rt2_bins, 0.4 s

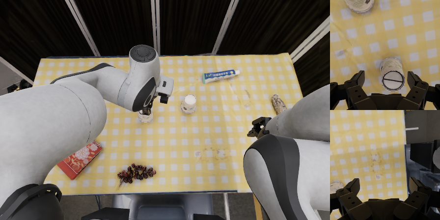R 325 -257 309, -4 1 -100, -100 0 4, 85. L 532 73 128, -1 1 -100, -99 14 1, 75. Camera 220 -5 853, 37 2 -93, 7 -100 0

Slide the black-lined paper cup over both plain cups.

0 128 128 128 128 128 128 0 124 142 119 128 128 128 29
